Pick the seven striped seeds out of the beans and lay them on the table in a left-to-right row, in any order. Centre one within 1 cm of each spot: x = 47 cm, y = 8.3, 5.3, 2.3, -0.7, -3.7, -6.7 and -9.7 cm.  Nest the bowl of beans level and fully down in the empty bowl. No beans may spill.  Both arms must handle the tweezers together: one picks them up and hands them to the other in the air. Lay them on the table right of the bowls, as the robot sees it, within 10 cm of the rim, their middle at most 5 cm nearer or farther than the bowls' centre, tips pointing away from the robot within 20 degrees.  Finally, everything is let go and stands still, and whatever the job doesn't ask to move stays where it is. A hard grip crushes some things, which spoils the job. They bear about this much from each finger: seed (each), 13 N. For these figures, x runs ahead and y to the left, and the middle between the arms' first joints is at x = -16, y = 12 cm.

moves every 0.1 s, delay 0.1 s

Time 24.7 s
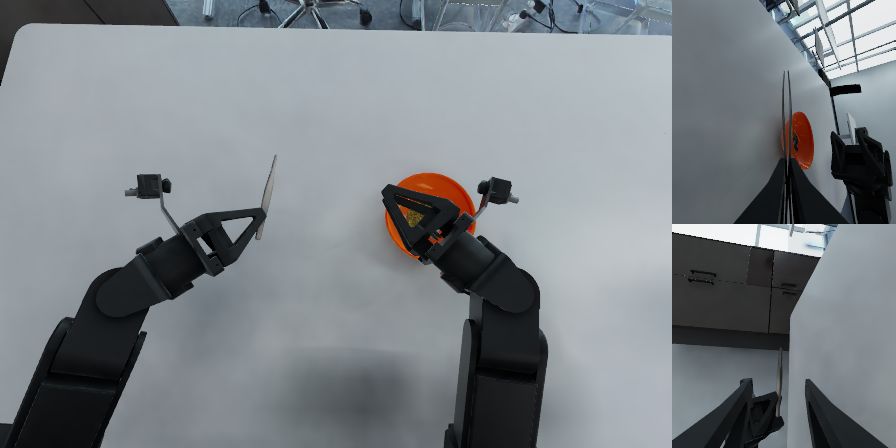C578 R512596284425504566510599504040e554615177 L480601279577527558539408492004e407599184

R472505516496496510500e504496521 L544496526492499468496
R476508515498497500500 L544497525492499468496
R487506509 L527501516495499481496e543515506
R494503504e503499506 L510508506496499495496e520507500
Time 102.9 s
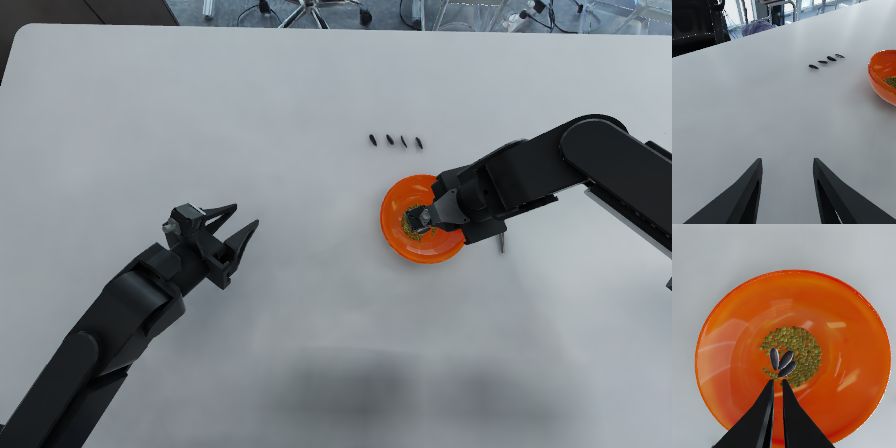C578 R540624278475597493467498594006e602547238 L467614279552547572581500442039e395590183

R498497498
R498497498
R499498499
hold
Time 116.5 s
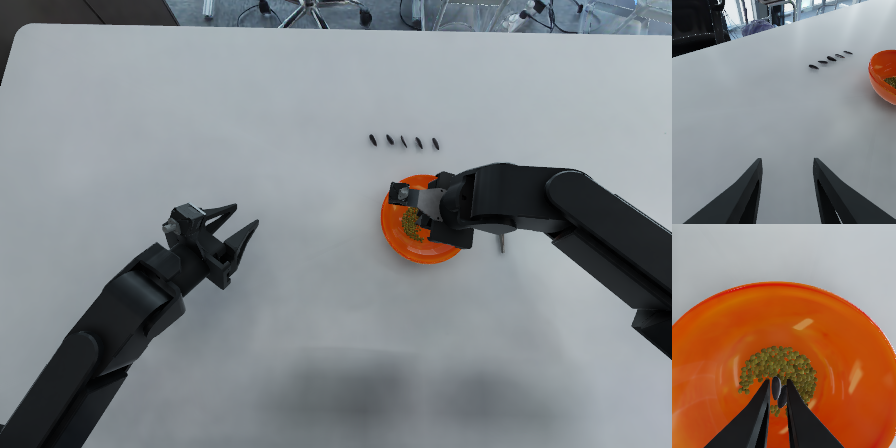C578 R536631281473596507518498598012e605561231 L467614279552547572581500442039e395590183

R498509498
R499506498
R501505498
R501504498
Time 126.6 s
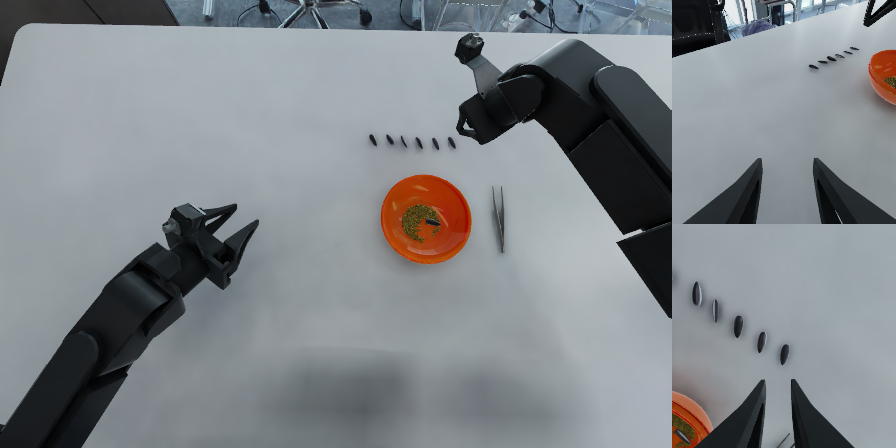C578 R554616316483596521576499565024e598556238 L467614279552547572581500442039e395590183

R485499437501470500500
R481507430499469500500
R481505431500469501500
R484505447501474501500e517507482
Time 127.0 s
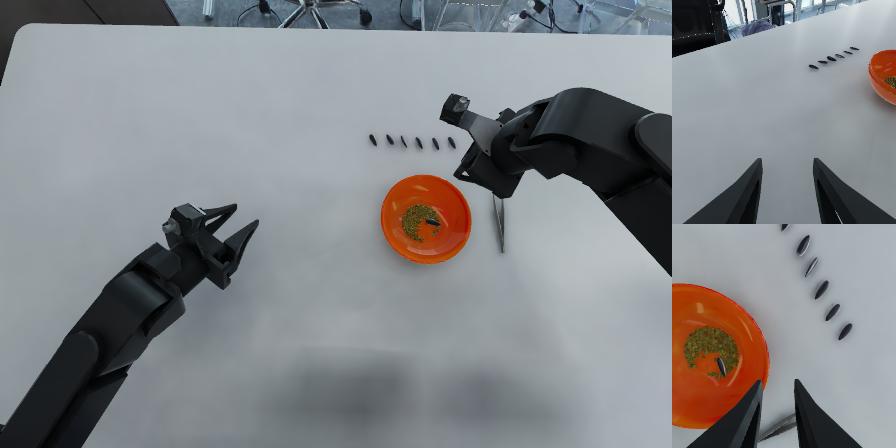C578 R548616292476596513543499590024e610557230 L467614279552547572581500442039e395590183

R488510459500480500500e509509488
R489520477499490500500
R492524490500497500500
R493525497
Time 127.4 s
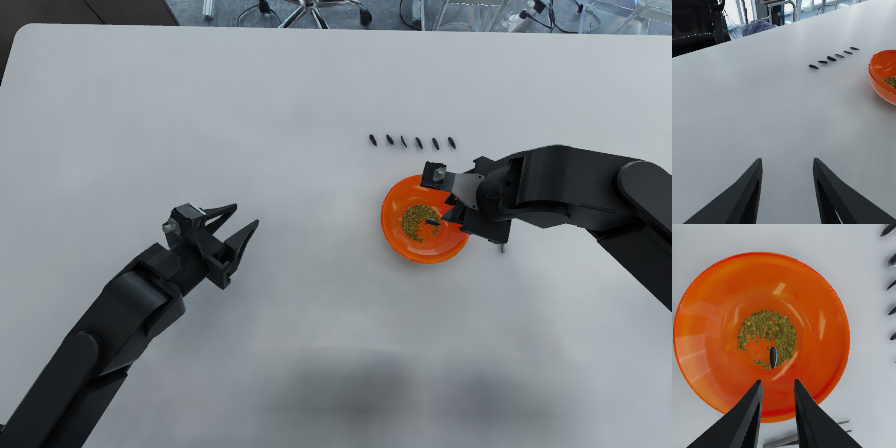C578 R544621282473596510527497596024e612560226 L467614279552547572581500442039e395590183

R492528497
R492522498
R495515498
R498508499
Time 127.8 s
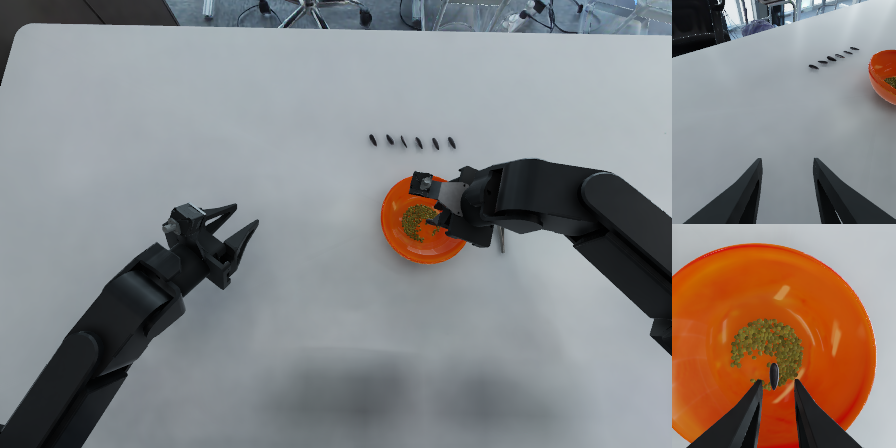C578 R542628282473596510527498596024e610562227 L467614279552547572581500442039e395590183

R498506497
R497505497
R497505497
R497505497
R497505497
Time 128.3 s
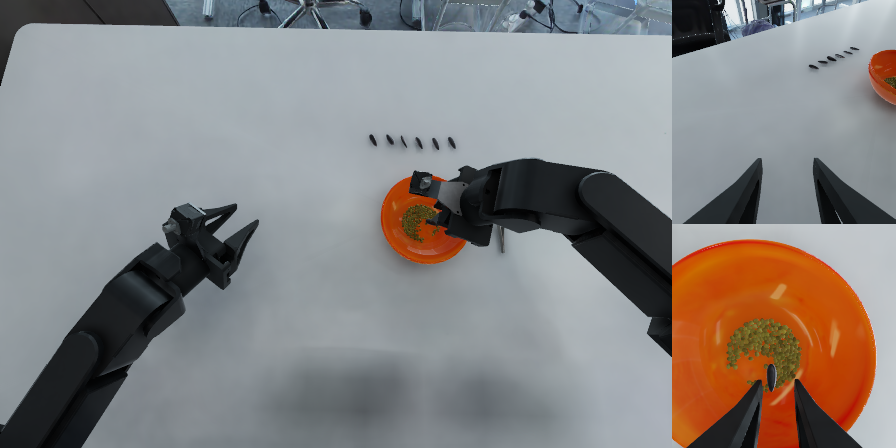C578 R542629282474596510527498596024e609563227 L467614279552547572581500442039e395590183

R498504497
R499502498
hold
hold
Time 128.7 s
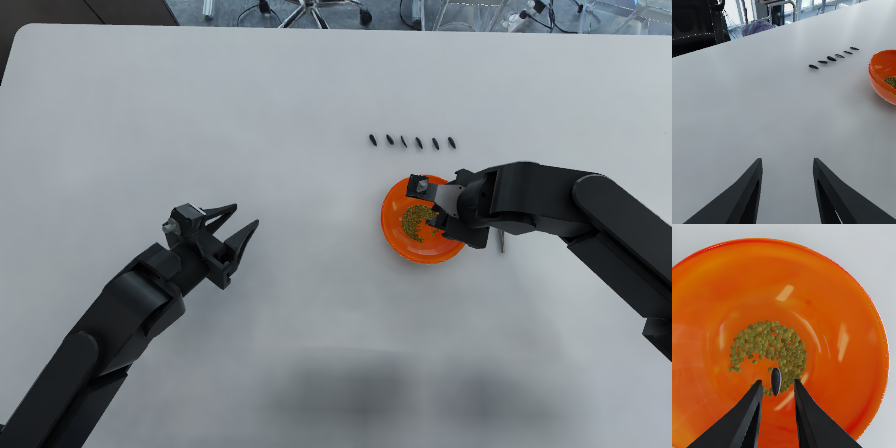C578 R542630282474596509527499596024e609563227 L467614279552547572581500442039e395590183

hold
R500503499500499500491
R500506498500499500491
R501506498499500500495
R500507499
R499507501
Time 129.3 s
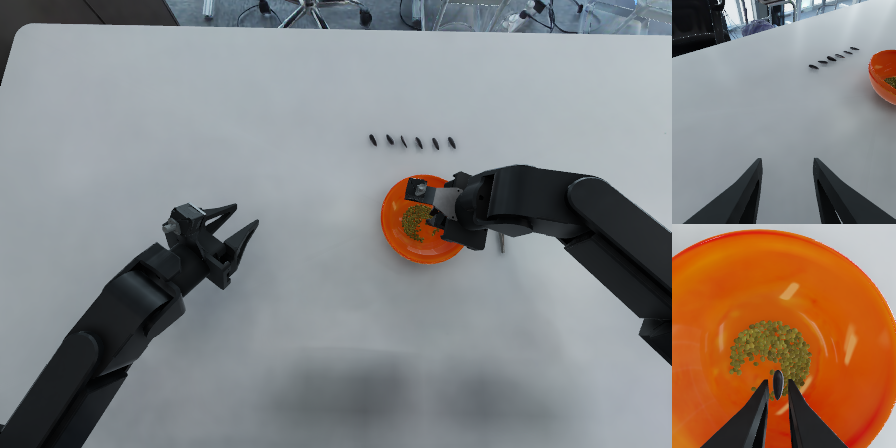C578 R542632281473596508526499597015e608564227 L467614279552547572581500442039e395590183

R498507500
R499504499
hold
hold
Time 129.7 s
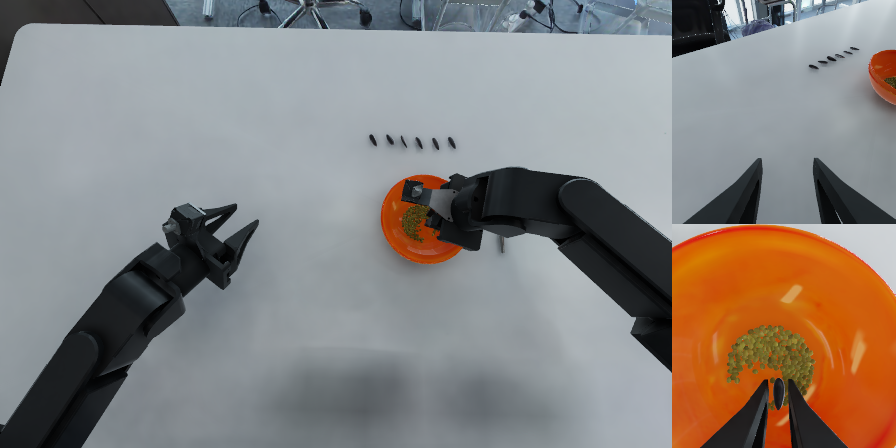C578 R541633281473596508526499597015e608565227 L467614279552547572581500442039e395590183

hold
R501501501
R501503501
R501503500
hold
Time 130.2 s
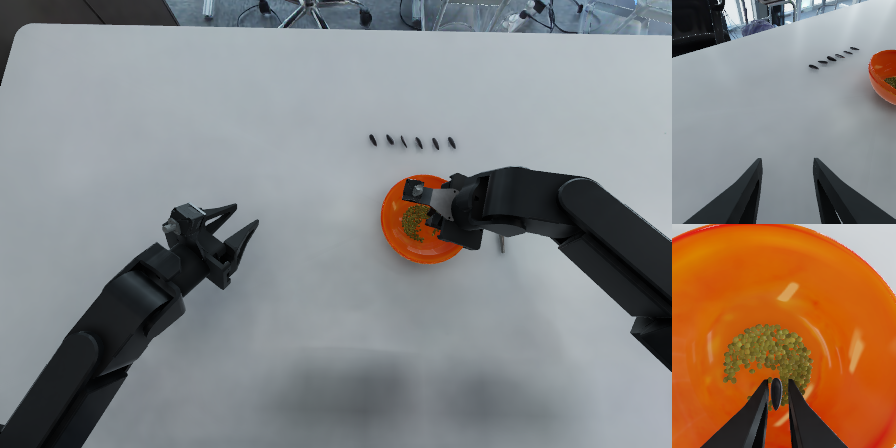C578 R542634282474596508526499597015e607565227 L467614279552547572581500442039e395590183

R499501499500500500493
R499501499500500500493
hold
hold
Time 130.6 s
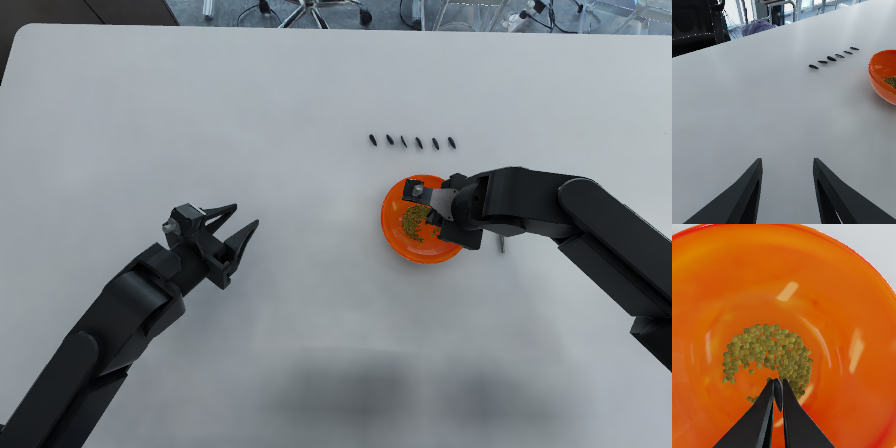C578 R542634282474596508526499597007e607565227 L467614279552547572581500442039e395590183

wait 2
R500497499
R500493500
R502487501
R505482502
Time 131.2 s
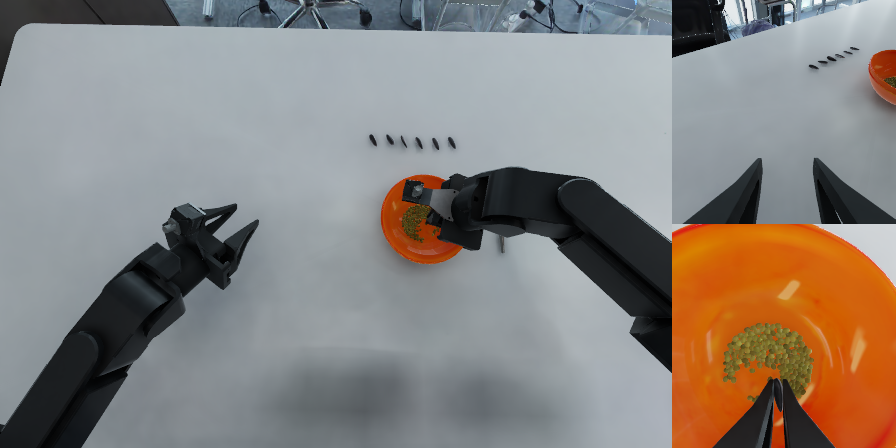C578 R542634281475596507526500597007e608564227 L467614279552547572581500442039e395590183

R508470502
R515463501
R514470506503501500500
R507479510504501501500
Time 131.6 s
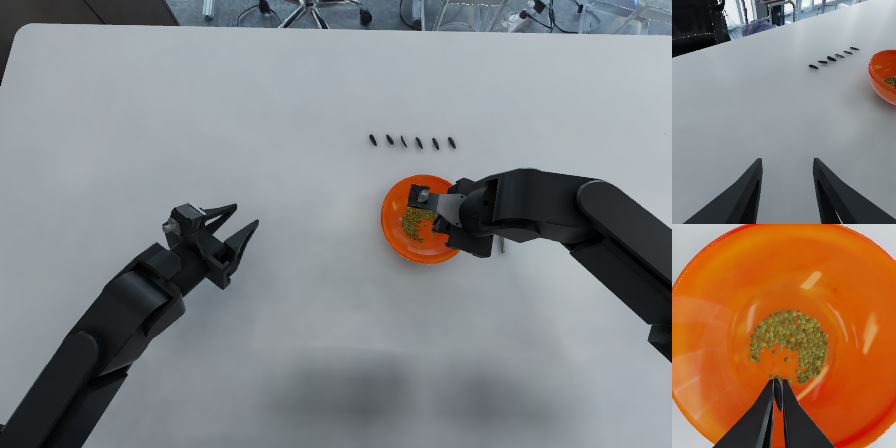C578 R544627278475597505525501597007e610563226 L467614279552547572581500442039e395590183

R502489506
R503491505
R503491505
R503491505
R503492505
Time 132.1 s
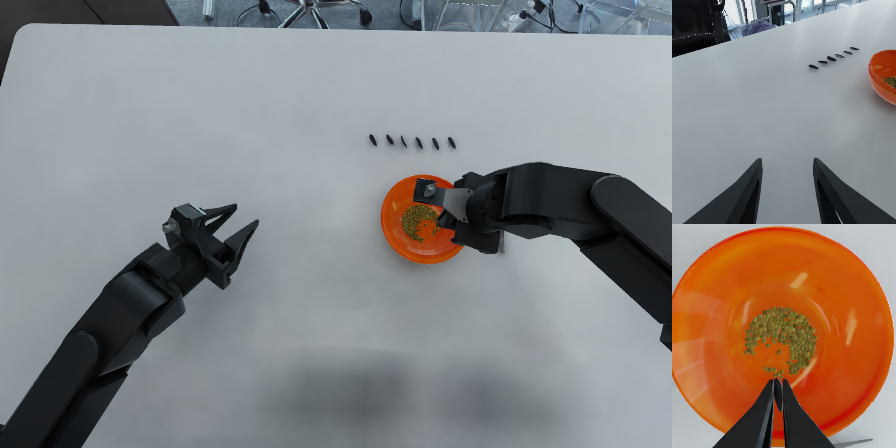C578 R544626279475597506525501597007e611561226 L467614279552547572581500442039e395590183

R503494504
R503497502
hold
hold
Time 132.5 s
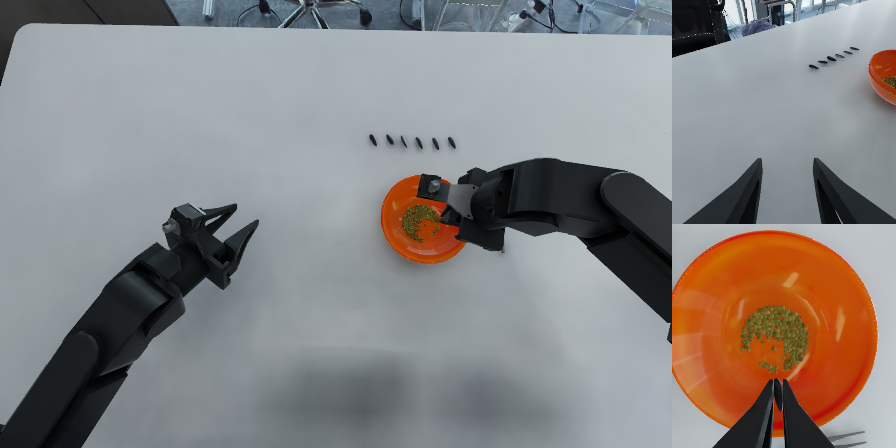C578 R545625280474596507526500597007e612560225 L467614279552547572581500442039e395590183

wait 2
R504486509500509500500
R507472518500518500500
R515477539502522500500
R520490553501523500500
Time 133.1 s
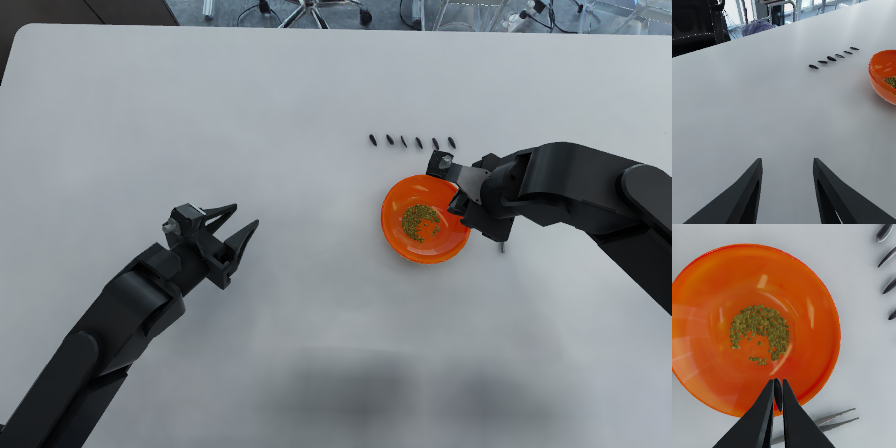C578 R548617287476596513545499589007e612559227 L467614279552547572581500442039e395590183

R527503561498526499500
R523506562498526500500
R522508558498526500500
R524511555498527499500
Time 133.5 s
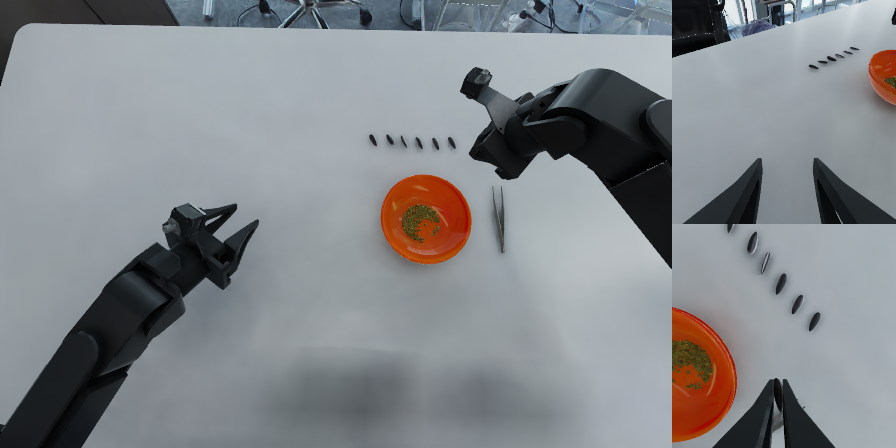C578 R558616311482596520573499568007e605556233 L467614279552547572581500442039e395590183

R516527535498522499500
R509540517498517499500
R503546502497513499500
R501552494496512499500
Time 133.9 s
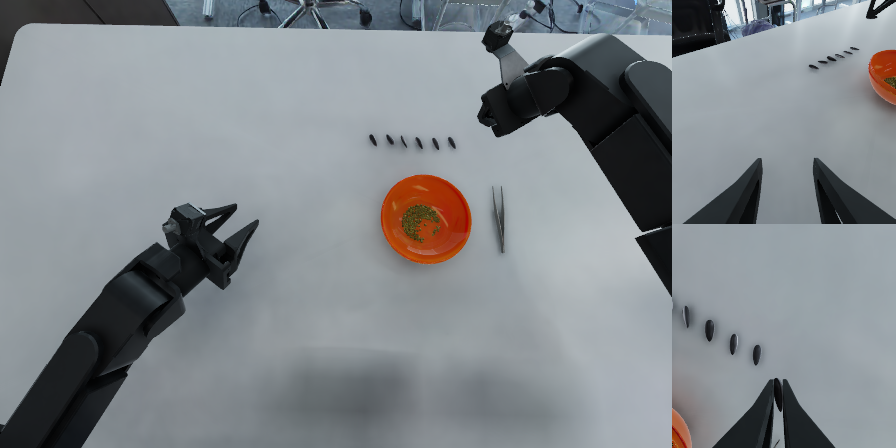C578 R563621323487596526587499549007e596556239 L467614279552547572581500442039e395590183

R498541492496506499500
R497527493497503499500
R498517497
R497516496
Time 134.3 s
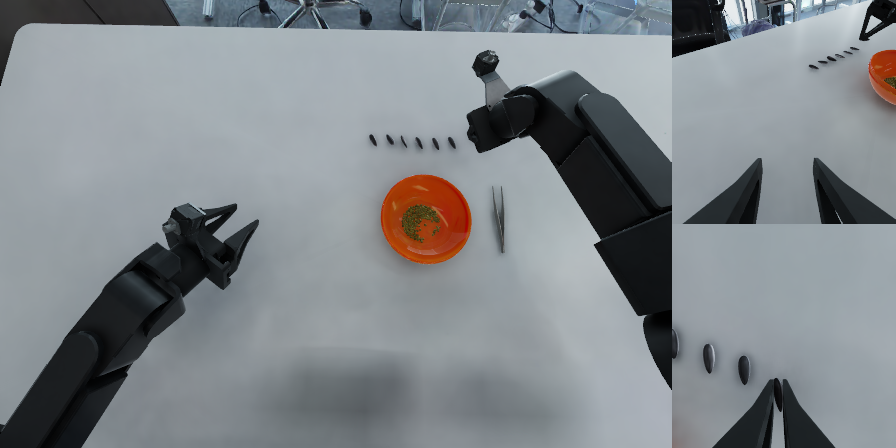C578 R563633323489596526592500540007e591560240 L467614279552547572581500442039e395590183

R496512497
R496509496
R496508497
R496508497
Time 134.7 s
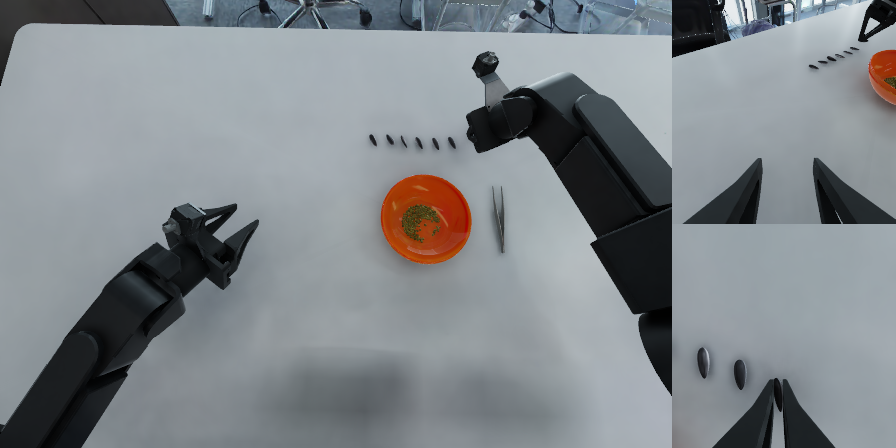C578 R564634323489596526592500540007e590560240 L467614279552547572581500442039e395590183

R496507497
R495508496
R495506497
R498505497
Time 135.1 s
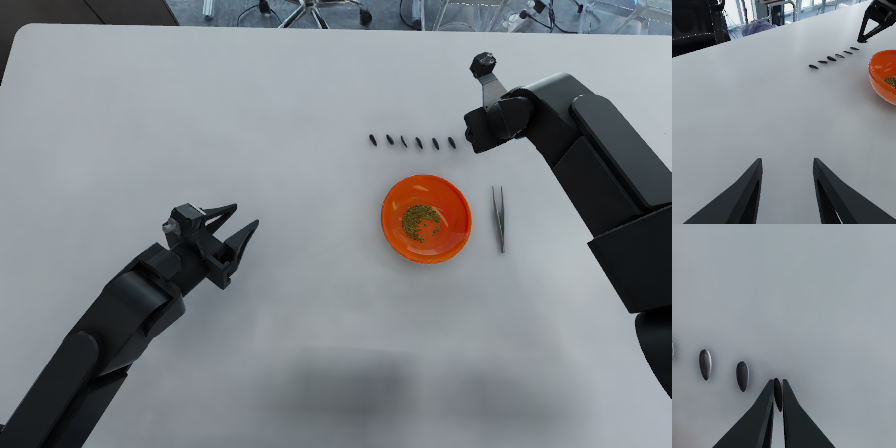C578 R562634323489596526592500540007e589561240 L467614279552547572581500442039e395590183

R501504497
R501503498
hold
hold
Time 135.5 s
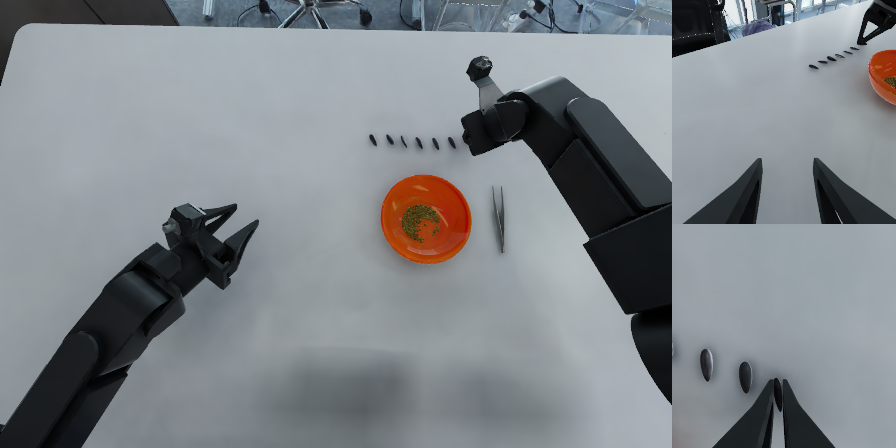C578 R562636322489596525592500540007e589561240 L467614279552547572581500442039e395590183

hold
R501500500500500500509
R500500500500500500509
R501500500500500500506
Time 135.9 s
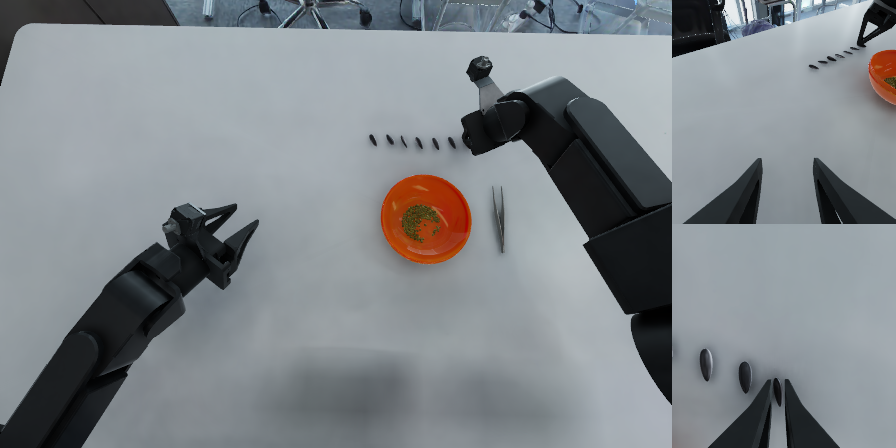C578 R562636322489596525592500540012e589561240 L467614279552547572581500442039e395590183

hold
hold
hold
R500491500
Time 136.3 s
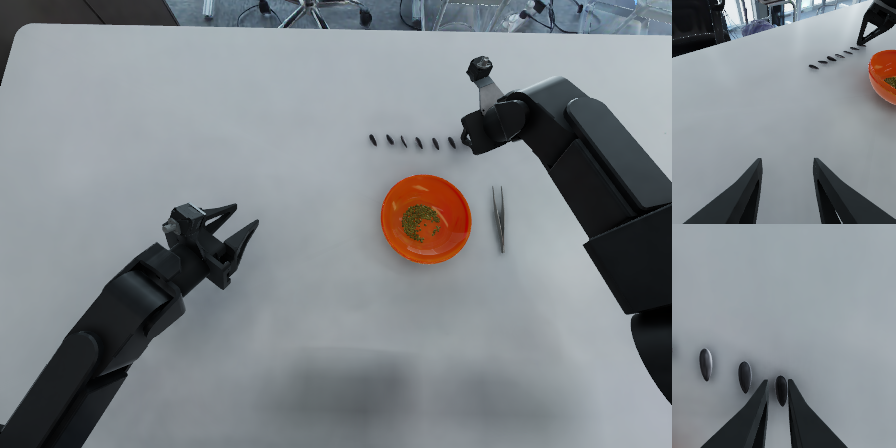C578 R562636322489596525592500540015e590561240 L467614279552547572581500442039e395590183

R500482500
R498466500
R500454500
R501449495508506503500
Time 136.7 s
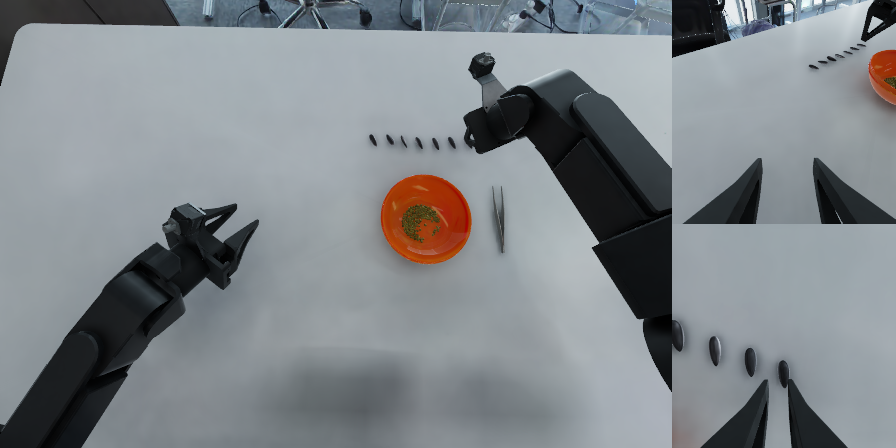C578 R563629319492597522592499539015e595561237 L467614279552547572581500442039e395590183

R498450490513512505500
R493452481514509506500
R491461475512509505500
R492472485508503503500
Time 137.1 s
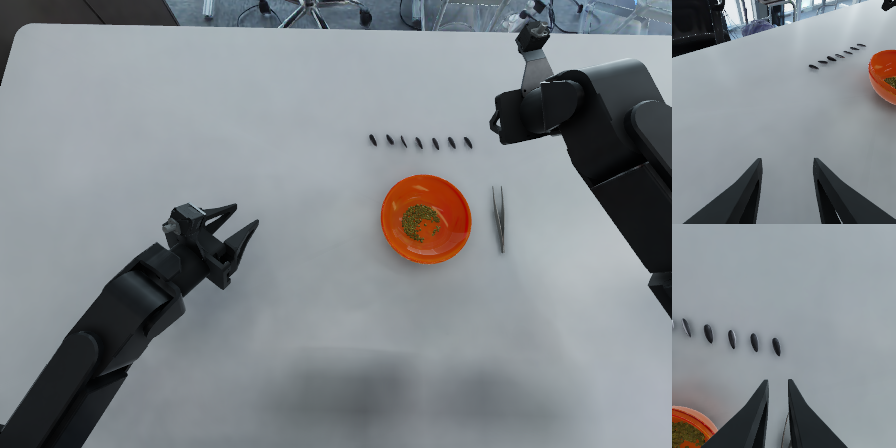C578 R565612315495592539599499517015e605562230 L467614279552547572581500442039e395590183

R491482495505497502500
R497492500
R502494501
R501494501
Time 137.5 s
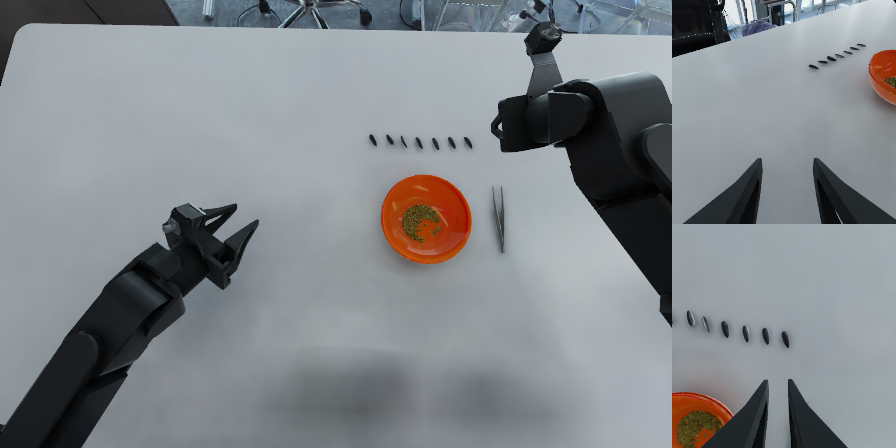C578 R563609313492591541598500519015e608563228 L467614279552547572581500442039e395590183

R502494501
R502495501
R502497501
R500498500
hold
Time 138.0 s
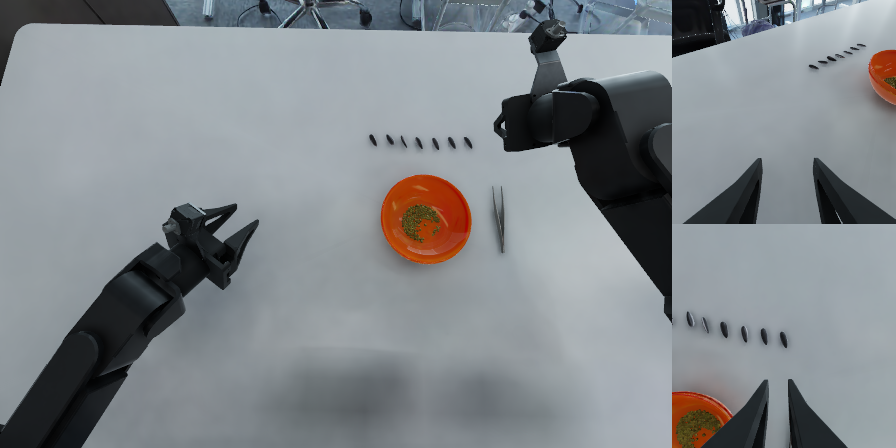C578 R563608313492591542598499519015e609563227 L467614279552547572581500442039e395590183

hold
hold
hold
hold
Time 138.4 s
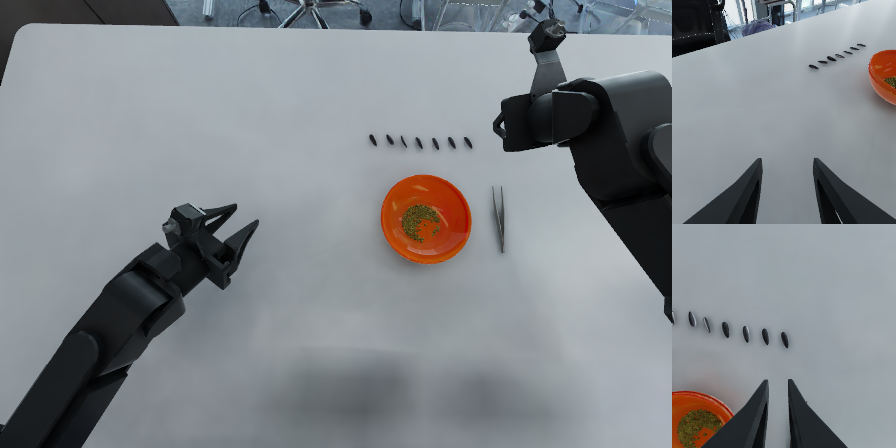C578 R563608313492590542598500519015e609563227 L467614279552547572581500442039e395590183

hold
hold
hold
hold
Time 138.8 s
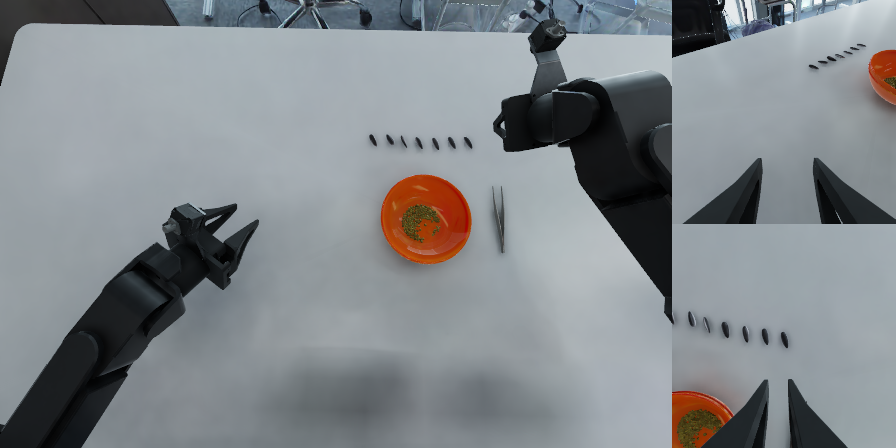C578 R563608313492590542598500519015e609563227 L467614279552547572581500442039e395590183

hold
hold
hold
hold
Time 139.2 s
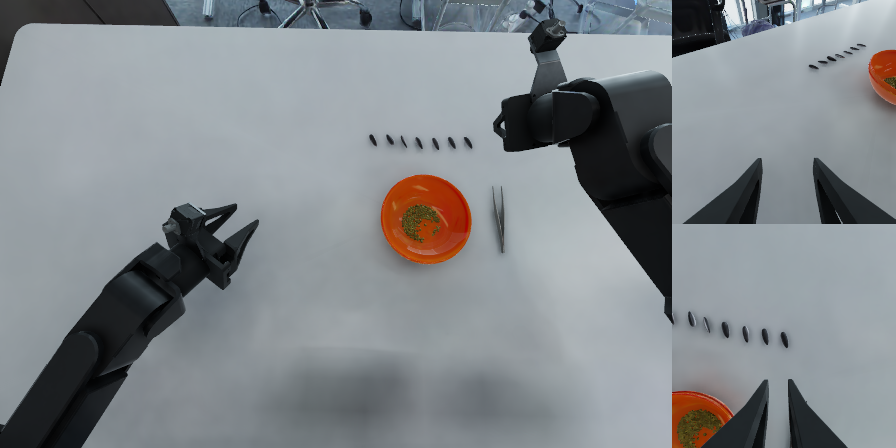C578 R563608313492590542598500519015e609563227 L467614279552547572581500442039e395590183

hold
hold
hold
hold
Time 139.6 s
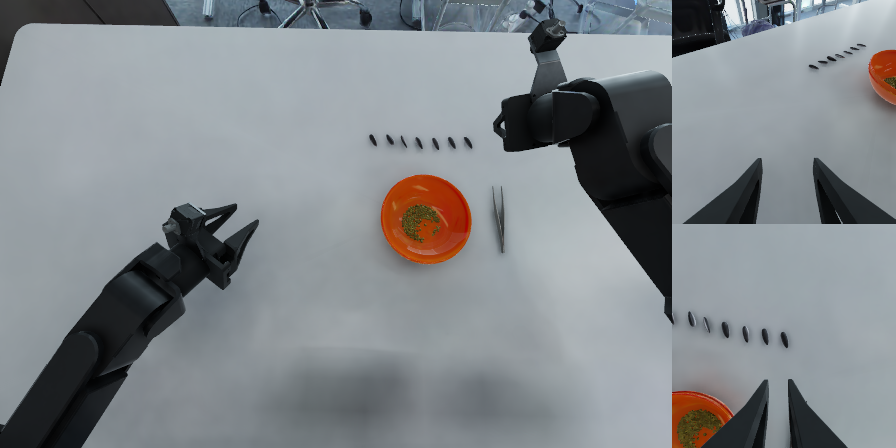C578 R563608313492590542598500519015e609563227 L467614279552547572581500442039e395590183

done
